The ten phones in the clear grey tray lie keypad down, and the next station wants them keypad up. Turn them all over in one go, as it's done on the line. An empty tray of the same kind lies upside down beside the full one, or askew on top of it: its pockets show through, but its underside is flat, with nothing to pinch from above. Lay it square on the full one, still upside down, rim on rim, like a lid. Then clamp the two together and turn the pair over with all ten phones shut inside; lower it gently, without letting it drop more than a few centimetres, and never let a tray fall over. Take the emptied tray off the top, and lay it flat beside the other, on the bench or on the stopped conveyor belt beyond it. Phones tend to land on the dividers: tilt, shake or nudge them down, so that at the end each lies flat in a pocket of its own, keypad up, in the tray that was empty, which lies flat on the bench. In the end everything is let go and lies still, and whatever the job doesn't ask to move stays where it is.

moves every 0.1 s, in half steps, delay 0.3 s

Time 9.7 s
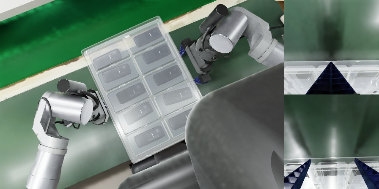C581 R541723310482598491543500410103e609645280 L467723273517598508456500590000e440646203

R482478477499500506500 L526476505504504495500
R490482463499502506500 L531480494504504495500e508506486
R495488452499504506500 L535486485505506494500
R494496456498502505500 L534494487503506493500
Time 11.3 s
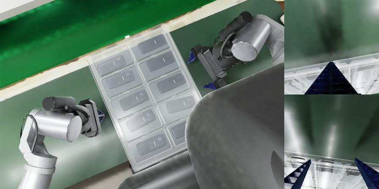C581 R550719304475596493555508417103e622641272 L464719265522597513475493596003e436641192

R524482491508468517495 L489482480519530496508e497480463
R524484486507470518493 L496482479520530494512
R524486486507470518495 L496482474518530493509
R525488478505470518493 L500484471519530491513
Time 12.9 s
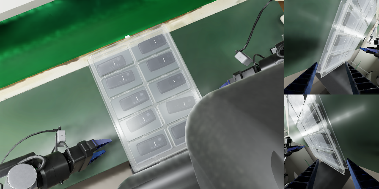C581 R565708279427563474567574493067e638631251 L472708238568564536539426555066e440629163

R512516439504500519500 L536516453517500490500
R509516451503502517500 L527516464516498494500
R505514459508502517500 L526514470519498496500
R506516457505502513500 L527516468513498495500
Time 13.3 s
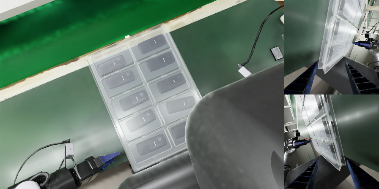C581 R567710269419553475554584500067e636633242 L479710229573553543536416541067e449632158

R507512466503502512500 L520512476511498496500
R505510474502502510500 L514510482511498496500
R503506484 L509506491
R502504486501500503500 L506504492503500499500
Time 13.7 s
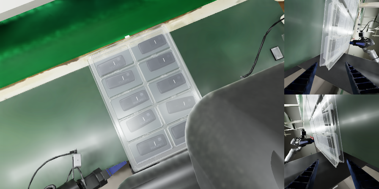C581 R568713260413544478544589505067e634635236 L485713223574545550533411531067e456634155

R502504486502500505500 L508504492505500498500
R501504483502502505500 L510506491505498498500
R500506485502502505500 L510506493505500498500
R503506484502502505500 L509504491505500498500
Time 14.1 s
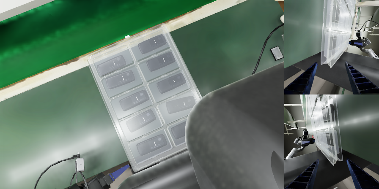C581 R568715257411541479541591506067e632636234 L487715221575541552532409527067e459635155

R502504486502500505500 L508504492505498498500
R500502491 L507502494
L503502497
Le510506502
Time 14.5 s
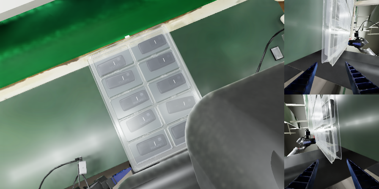C581 R568716254410538481537592508067e631637232 L488716219575538554531408523067e460637156

hold
hold
hold
hold
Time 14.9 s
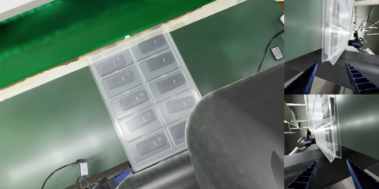C581 R569716254409538481537593508067e630638232 L489717218575538554530407522067e462637156

hold
R494502499 L506502505
R486506498 L514506508
R476512496 L521510516
R473512497 L525512518
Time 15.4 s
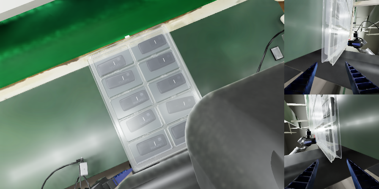C581 R568716253409537481536593508067e630638232 L489717218575538555530407523067e463638156

R481508498 L518506514
R486508498 L515506511
R486510498 L514506513
R486508498 L515506511
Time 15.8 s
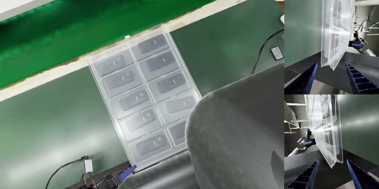C581 R564718253409537481536593508067e628639232 L493719221575538555530407523067e464639157

R487508499 L511506509
R492506499 L508504508e515508505
R492504499 L508504508e516508503
R492506499 L507504510
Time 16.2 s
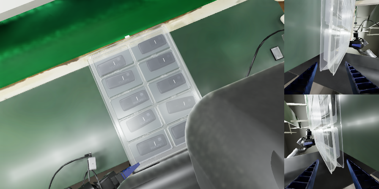C581 R561719252409537481536593508067e627640232 L496720223575538555530407523067e466640157

R490506498 L508504508
R494504499500500500460 L505502504502500501460
R500502500498500499460 L504500502502500501460
R500502500500500500460 L502500501500500500460
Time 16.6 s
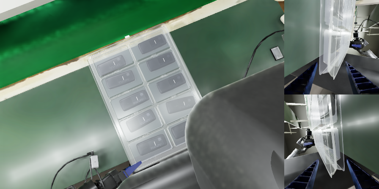C581 R559720252409537481536593508067e626641231 L497721224575538555530407523067e467642158

R497500501500500500460e494504495 L503498503500500500460
R497500501500500500460 L503498503500500500460
R497498501500500500460 L503498503501500498460
L503498503
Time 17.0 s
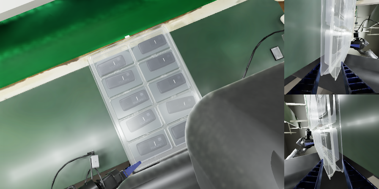C581 R559721252409537481536593508045e626642232 L497721224575538555531408522046e468642158

L503498503
L504498502
L504498502
L504498502
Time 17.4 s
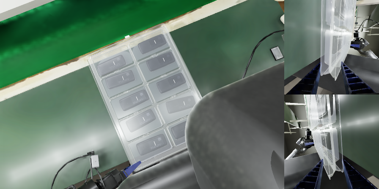C581 R559721252409537480536593508045e625642231 L497721224575538555531408523046e468642159

L504498502
L504498502
L504498502
R500492500498500499504 L504490502499500497504
R500484500496500498500 L504482502
R497464501490500498500 L500462504494500493500
R497448503486500498500 L500446504491500491500
R495426506483500499500 L498426510488500488500
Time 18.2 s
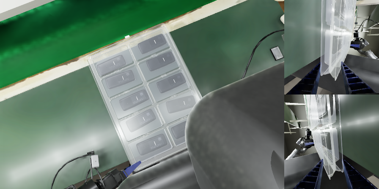C581 R559720252410538480537593508045e626641231 L497720224575538555530407523046e467641158

R493412510478502499500 L499410513485500485500
R492396514475502498500 L495396517483500484500
R490388517475500498500 L494388519483500484500
R489386515475500498500 L496384520481500483500
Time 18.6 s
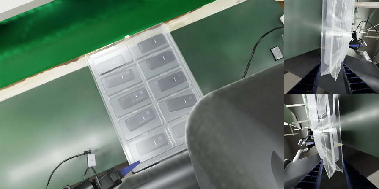C581 R558708253410537476539592497046e631636230 L497708225577537552522408532047e465636153

R490384513473500497500e525466507 L497384516480500480500e476462485
R491384511470502498500e525466509 L497384516480498480500e477466488
R491384511470502498500 L497384516479498482500
R492386514469502495500 L495386517478500481500
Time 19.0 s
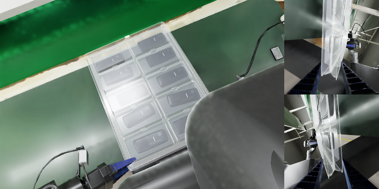C581 R557686258411534471541588477045e638628232 L495686229581534548510412547046e458627149

R490388517469502495500 L493388521478498481500
R488390523469502495500 L490392526478496481500
R485392528468504492504 L487394529476496480504
R479396541468506492500 L482398540473496482500
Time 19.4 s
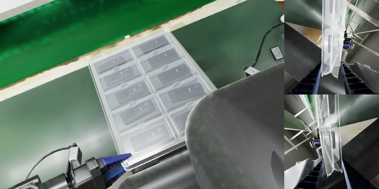C581 R555662261411529466543579456043e644620236 L493662234584530544495422562045e451619148

R475402550468506492500e510480557 L478404549473496482504
R472412562468506492504e503484571 L473414560475494482500e438484545
R468418571470506493500 L469422569474494484504e436484555
R470438568475506493500 L470442568479496488500
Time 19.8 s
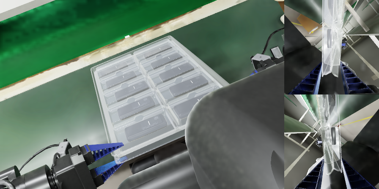C581 R551640269410525463544562435041e648612246 L490640241587525543480438576042e441611151

R471458559481506494504 L471460559484496491500
R472464558481506494500 L473466556484496491504
R483476538488502497500 L484478537490498493500
R482482540491502496504 L483482538492498494500
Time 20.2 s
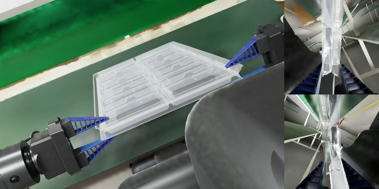C581 R546627281410522462544546423039e648608259 L485627253588522543471454584040e430608160

R476480553485504495500 L476480553486496492500
R472478564483506495500 L472480562485494493504
R471484559485506493500 L473486560487496494500
R475490552487504494500 L474492554489496495500
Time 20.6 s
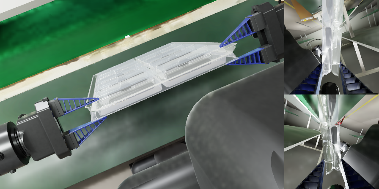C581 R541621292410521462543535416038e646605271 L480621264588521543465466587039e422604170

R479494541491502496504e475516537 L478496545490496498500e488512541
R489500526495500496500e484516521 L486502527494498499500e496518524
R491502520495500496500 L488504521496500498504
R491502520495500496500 L488504521494500499500
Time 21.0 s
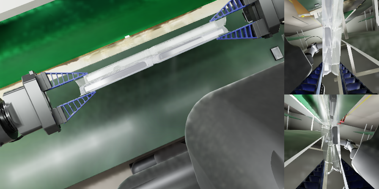C581 R535617304409520464540524412037e641604281 L475617276588520544461477589038e417602181

R491504520495500496500 L488504521494500499500
R491504516 L491506516494500499500
R493504510497500497500 L492508512
R496506509 L493508510496500500500
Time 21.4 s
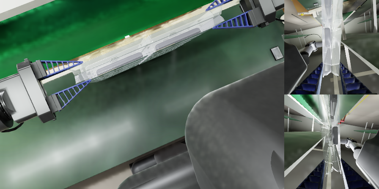C581 R533616309409520463541520411037e638606285 L473616281588520543460481590037e416604186

R495506511495500498500 L493508510
R497506507 L492508508
R498506505499500497514 L493508506497500501514
R498506505499500497505 L495508506497500501505
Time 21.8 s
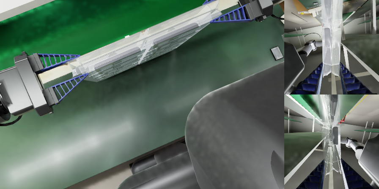C581 R532616311409520463541517410037e636606288 L471616284588519543460483590037e415604189

R498502505 L496504505
hold
hold
hold
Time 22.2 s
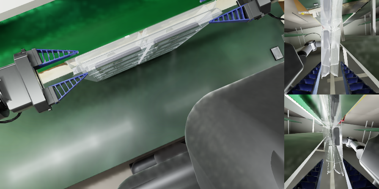C581 R531616312409520462541516410044e635607289 L471617285588520543460485590044e415605191

hold
R498514504502504501500 L498512504503496499500
R498526505502508505500 L498526505505492498500
R498550510500514509500 L498548510507484494500
R498566514500520511500 L496562514510480493500
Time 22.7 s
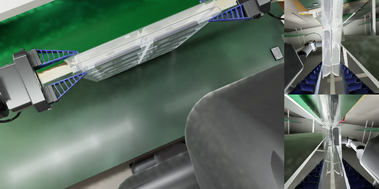C581 R531617313409520463540516410042e635608289 L470617285588520543459484590042e415606190

R500552509499516508500 L499550508505486494500
R500550511500516509507 L498550510505484494507
R498560514501520512507 L496566514508480492507
R500560511498518510500 L498560510506482492500
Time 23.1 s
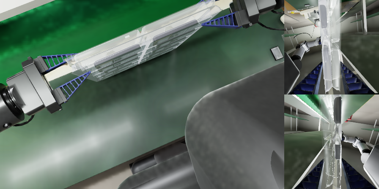C581 R530626315405514472530519406042e636615284 L470626287584514553450481584042e418613186

R497560512498518510500 L495556511506482492505
R495566515497520512500 L494564513506480492500
R498562510496518509500 L495560511504482491500
R499560513496518509508 L495558511504482491500e550558491
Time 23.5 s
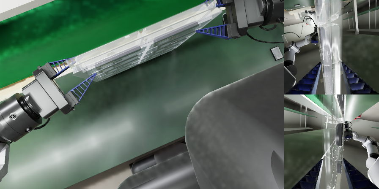C581 R530637317401507484517522404048e635624277 L469637290577507564439479576050e424624182

R497566516496520509508 L494566513504480491500
R497562512495518506500 L494560508504482491500
R497550507495516506506e469542466 L492556508501484494508
R497544507497514507505e470538469 L493554506498486495507
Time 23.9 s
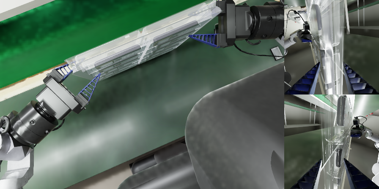C581 R529649320400498497502521402054e630635270 L469649293568498573428480566054e434635180

R499538506498512505500 L495544506501488494500
R501532507497510503500 L498530505502492495500
R500526504497508503500 L498524504500494496500
R500516504 L497514503
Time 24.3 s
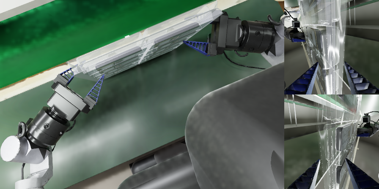C581 R527659321401493508491518402061e624643263 L468659294560494580420482558062e442643180

R501514503499504502500 L497512501501496498500
R501514503 L499512502502496496500
R499514502499504502500 L499514502502494496500
R499512502499506502500 L499514502
